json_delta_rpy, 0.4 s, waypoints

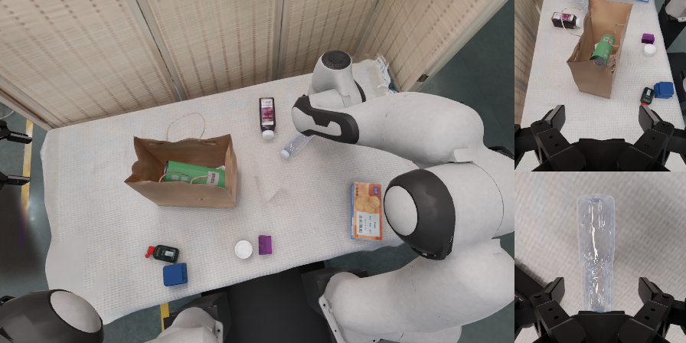R 570 -272 114, 0 0 -100, -83 -55 0, 85. L 462 444 441, 0 -57 -82, -100 0 0, 85. Camera 153 12 1008, 30 -7 -95, -21 -98 0

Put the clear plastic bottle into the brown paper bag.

{"right": {"position": {"x": 9.6, "y": -5.9, "z": -82.7}, "rotation": {"roll": -0.1, "pitch": -0.1, "yaw": 0.1}}, "left": {"position": {"x": -0.1, "y": -0.1, "z": 0.1}, "rotation": {"roll": -0.1, "pitch": 0.0, "yaw": 0.0}}}
